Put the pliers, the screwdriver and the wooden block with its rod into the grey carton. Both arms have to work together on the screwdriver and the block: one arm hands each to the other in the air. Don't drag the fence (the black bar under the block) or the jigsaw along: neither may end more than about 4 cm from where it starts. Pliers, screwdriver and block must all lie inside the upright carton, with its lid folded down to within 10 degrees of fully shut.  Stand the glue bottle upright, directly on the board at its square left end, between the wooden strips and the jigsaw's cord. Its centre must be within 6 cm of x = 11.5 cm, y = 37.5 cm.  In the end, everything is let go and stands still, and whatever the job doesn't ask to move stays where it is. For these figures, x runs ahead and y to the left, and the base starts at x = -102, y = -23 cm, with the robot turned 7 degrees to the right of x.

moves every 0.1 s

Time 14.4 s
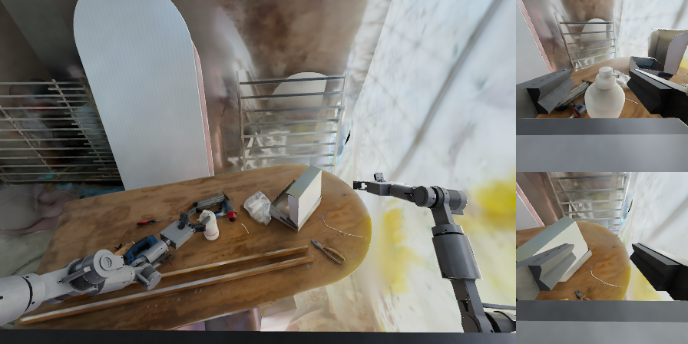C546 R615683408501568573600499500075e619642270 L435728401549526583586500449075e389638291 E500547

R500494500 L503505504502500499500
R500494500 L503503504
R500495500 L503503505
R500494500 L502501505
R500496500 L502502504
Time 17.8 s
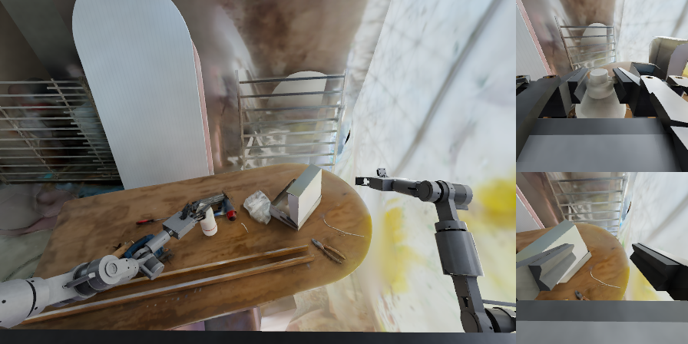C546 R611675408502568574600499498075e613638272 L432717410550525583586499449035e386636289 E500547

R500505500e500509502 L503434496e511532407
R500508501 L508427491e492517430
R500503500 L509428494e477504457
L503448495
L500460498
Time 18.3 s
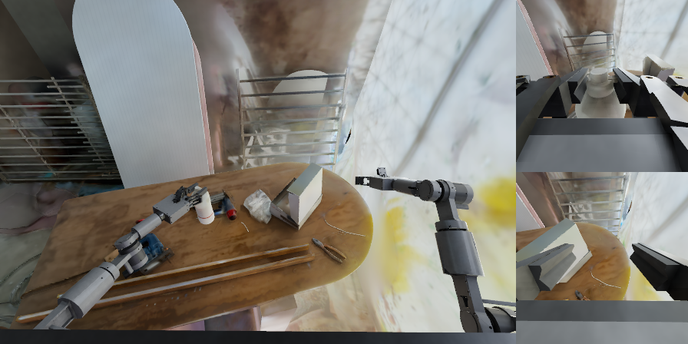C546 R616678409502568574600499499075e619642272 L440686408549525584586499450035e386645262 E500547

L500466499
L500483499
L500497499
hold
hold
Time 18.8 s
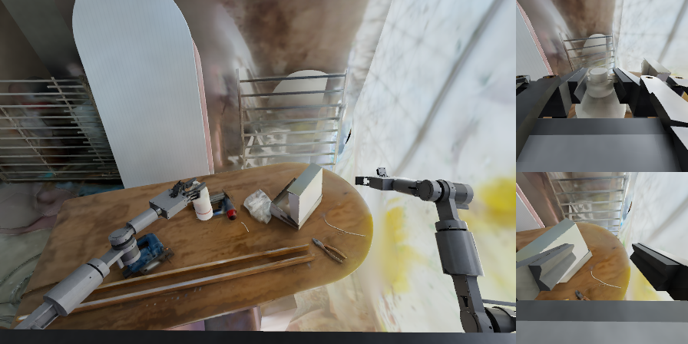C546 R616678409502568574600499499075e619642272 L440680408549525583586501449035e378644262 E500547

hold
L493501501500499500490e499500499
L474508503499496500490e496500497
L448518505498492499490e494500495
L422525505497489498490e492500492
L401529501496485497490e490500490
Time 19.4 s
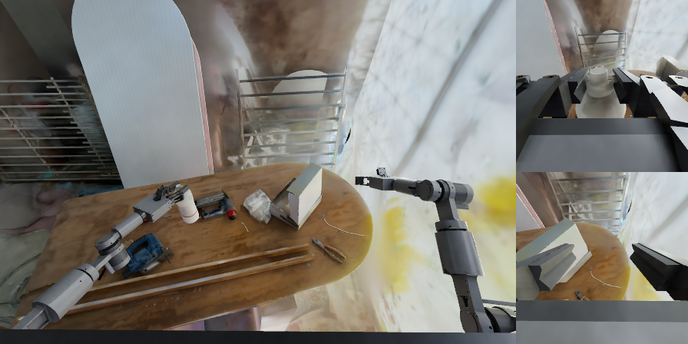C546 R616678409502568574600499499075e619642272 L414689410538528588592497461035e375644259 E500547

L381531494497481498490e489499486
L367532483497479498490e488499485
L357530470498476498490e488498484
L350527455500474499490e489498483
L349523440501472498490e489498483
